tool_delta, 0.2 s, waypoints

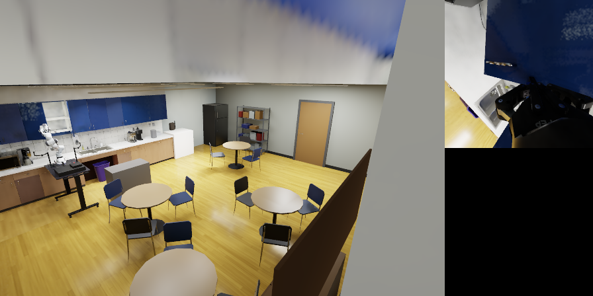R -4006 1129 4855, -47 52 71, -29 -85 43, 0. Camera 1906, 0 30 95, 100 0 0

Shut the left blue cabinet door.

R495527540496504498501
